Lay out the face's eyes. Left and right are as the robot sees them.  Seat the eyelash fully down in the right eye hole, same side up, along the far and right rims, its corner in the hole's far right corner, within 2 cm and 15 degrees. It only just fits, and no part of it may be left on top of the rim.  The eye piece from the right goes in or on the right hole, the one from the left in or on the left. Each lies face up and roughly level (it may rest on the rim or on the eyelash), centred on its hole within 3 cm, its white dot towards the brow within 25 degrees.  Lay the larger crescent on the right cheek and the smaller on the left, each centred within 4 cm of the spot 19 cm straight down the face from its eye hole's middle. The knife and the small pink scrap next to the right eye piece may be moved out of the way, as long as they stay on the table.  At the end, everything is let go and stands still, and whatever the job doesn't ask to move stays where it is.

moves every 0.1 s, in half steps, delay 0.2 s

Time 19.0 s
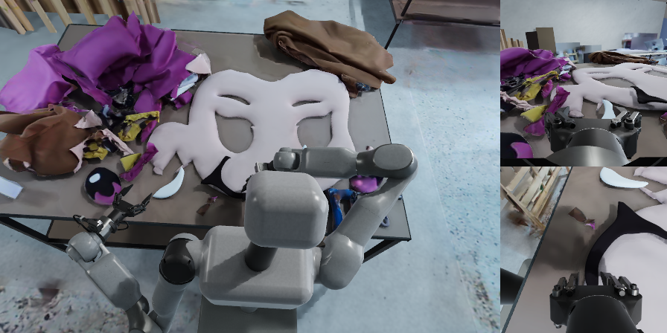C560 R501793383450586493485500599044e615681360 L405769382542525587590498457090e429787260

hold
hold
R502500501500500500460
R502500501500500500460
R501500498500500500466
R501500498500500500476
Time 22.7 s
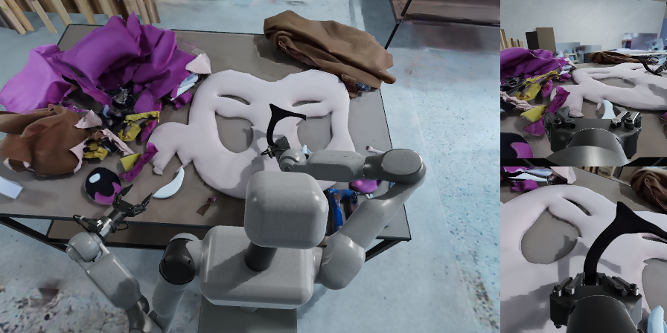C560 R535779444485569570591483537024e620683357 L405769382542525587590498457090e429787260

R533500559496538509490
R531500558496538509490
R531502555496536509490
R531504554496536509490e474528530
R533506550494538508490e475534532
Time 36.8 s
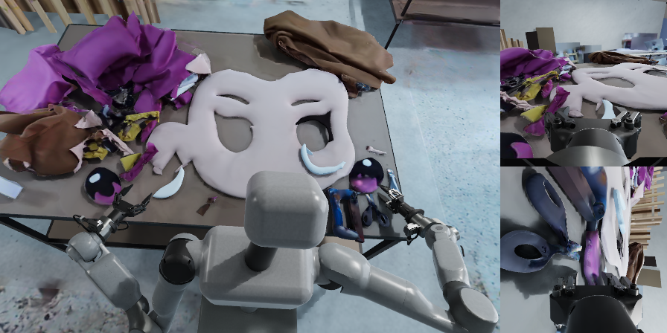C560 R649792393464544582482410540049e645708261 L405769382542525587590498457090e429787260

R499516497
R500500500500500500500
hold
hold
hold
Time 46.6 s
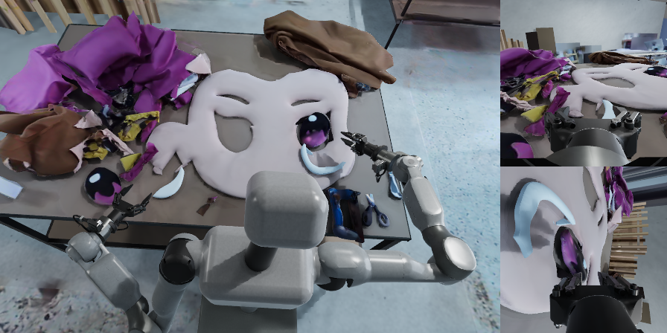C560 R609765445444538574477408531034e653721298 L404768382541525588591498458090e428785259

L437518514495488506500e442420446
L425522516494484504500e435404446
L417528519492480503500e432392453
L411536518490478502500e431384463
L409542517488474501500e432380475
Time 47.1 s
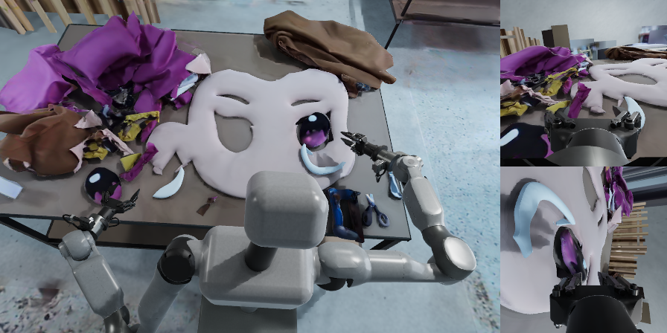C560 R609765445444538574477408530034e653721298 L388770387529528592595502469090e416768248

L403548515487472500500e436382489
L408552510486472497500e443392503
L413556504487472498500e450406511
L426552497489476499500e462422514
L444544492489482499500e472442515
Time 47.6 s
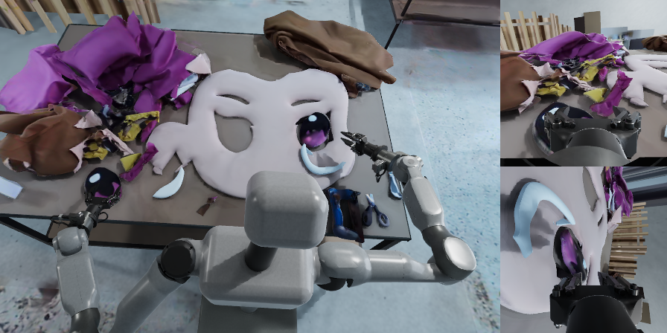C560 R609765445444538574477408530034e653721298 L364779392506535593600500494090e400741244

L465528494493488501500e483466512
L486514497e493486505
L498506499
hold
hold
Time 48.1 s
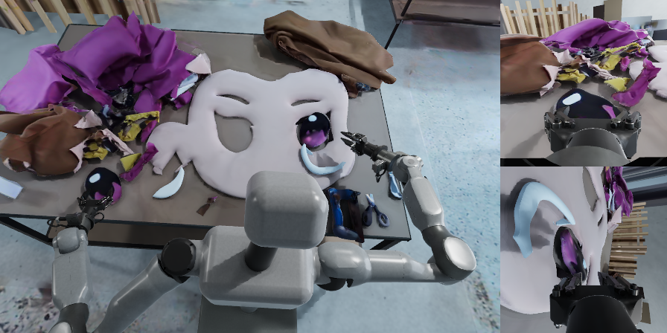C560 R609765445444538574477408530034e653721298 L354786391495540591600500505090e395730247

hold
L500504500498500499460
L500508500498500499460
L498510499500500500460
L498512499500500500470
L498510499500500500481
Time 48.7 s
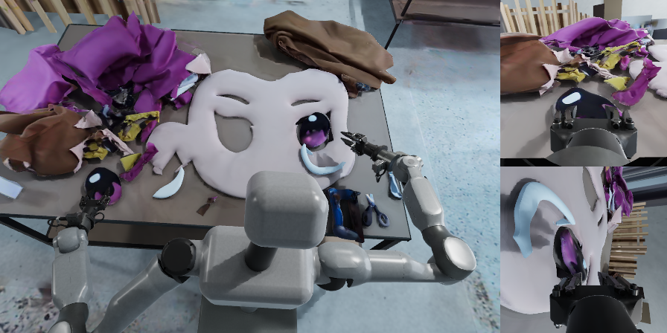C560 R609765445444538574477408530034e653721298 L354787391495541591600500505054e394729247

L499508502500500500491
L500510500
L499508502
L499510502
L499508502
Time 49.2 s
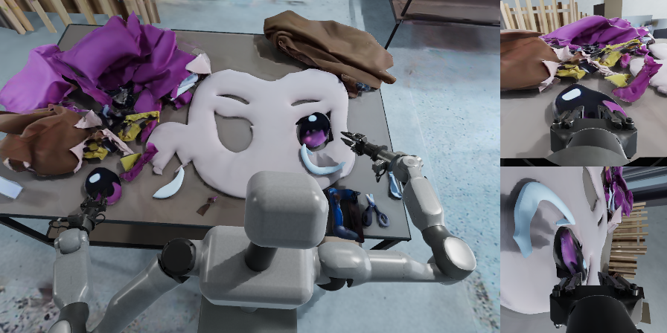C560 R609765445444538574477408530034e653721298 L354790391495541591600499505031e394730247

L500510500
L500508500
L500508500
L499508502
L499510502
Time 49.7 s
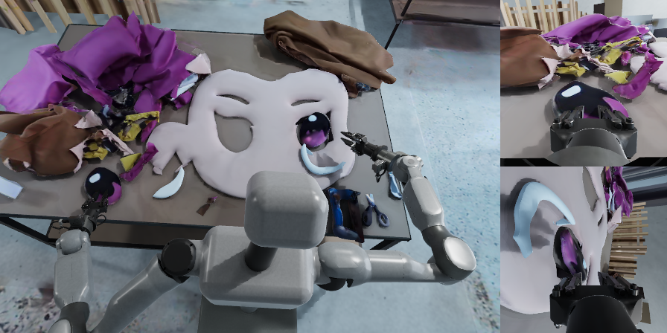C560 R609765445444538574477408530034e653721298 L354792391495541591600499505031e394730248

L500508500
L498510499
L498514499
L500500500
L500500500500500500500
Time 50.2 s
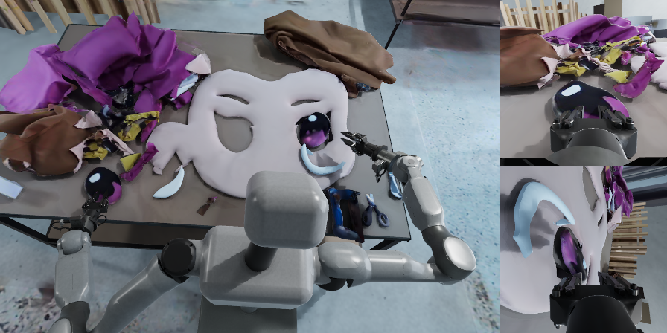C560 R609765445444538574477408530034e653721298 L354793391495540592600500505031e393731248

hold
hold
L500504487
L499504475
L496504467
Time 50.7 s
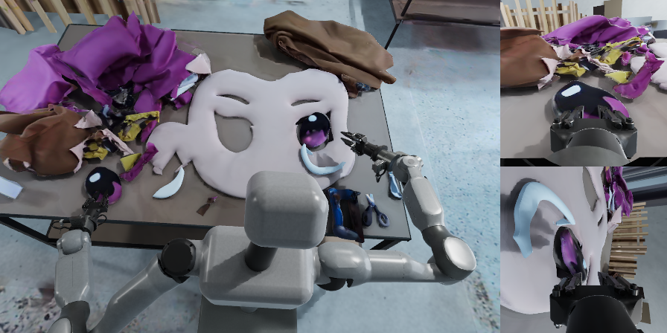C560 R609765445444538574477408530034e653721298 L354793391495539592600500505031e394731248

L496504467
L499506466
L500506469
L500506469
L498504468
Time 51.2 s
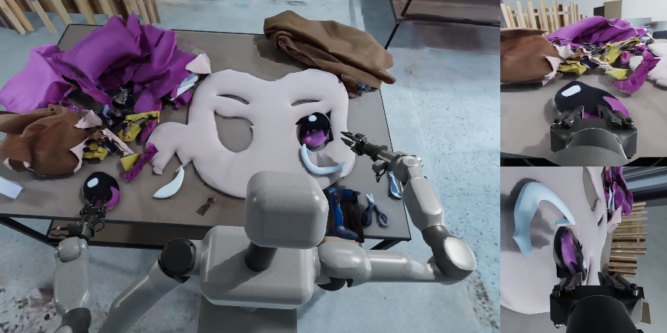C560 R609765445444538574477408530034e653721298 L354793384495539592600500505031e397730244

L497504465
L498506468
L498506472
L499506475
L498504477
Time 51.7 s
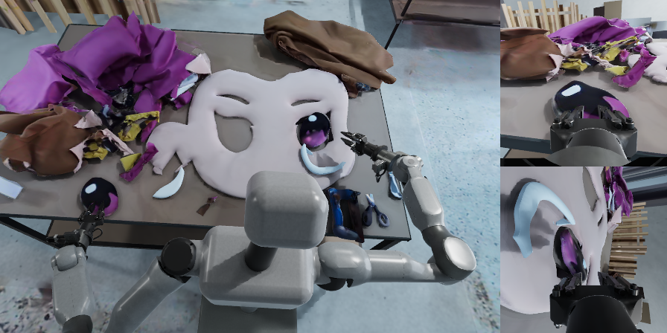C560 R609765445444538574477408530034e653721298 L353793377495539592600500505031e401729240

L498504477
L499504479
L498504481
L499504484
L499504484
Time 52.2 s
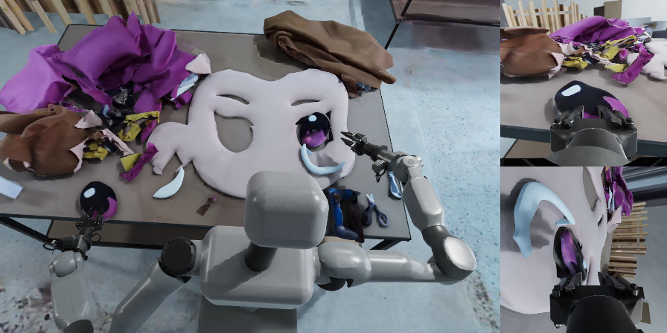C560 R609765445444538574477408530034e653721298 L353793373495539592600499505031e403728238

L497504483
L496504485
L496504485
L498504486
L498504486
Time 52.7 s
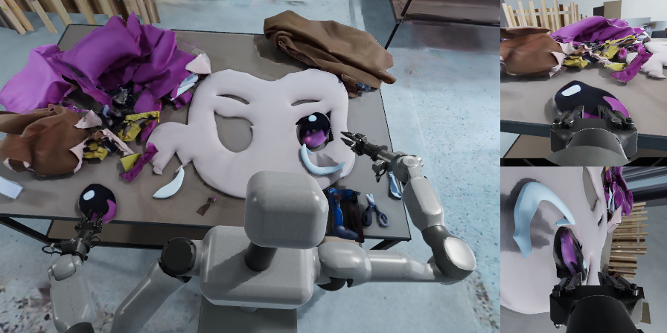C560 R609765445444538574477408530034e653721298 L353793370496539592600499505031e405727236

L498504486
L498504486
L496504485
L496504485
L496504485
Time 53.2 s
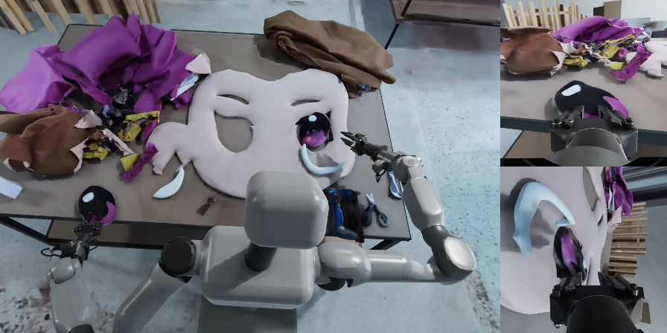C560 R609765445444538574477408530034e653721298 L353793367496539592600499505031e406727235

L497504487
L497504492
L498504495
L497502496
L497502496
